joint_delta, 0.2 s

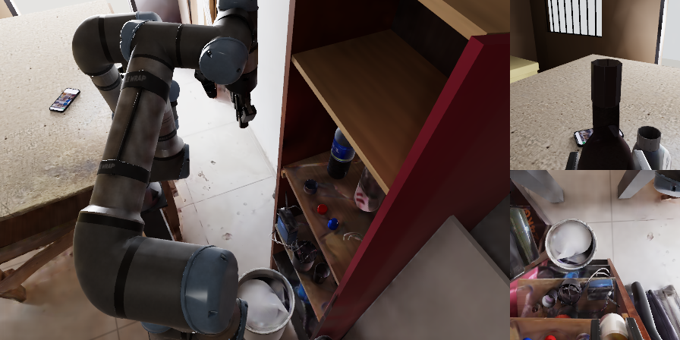R joints -32 -82 -77 -111 90 -120, 329 28 559, 0 0 -100, 3 100 0, 22. L joints -15 -100 -154 51 138 -18, 36 640 329, -56 79 -26, 82 58 -1, 43. Camera 113 -574 1194, 23 56 -80, 92 -39 0

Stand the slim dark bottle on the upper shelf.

R500500500500500500478 L480505501496499499460
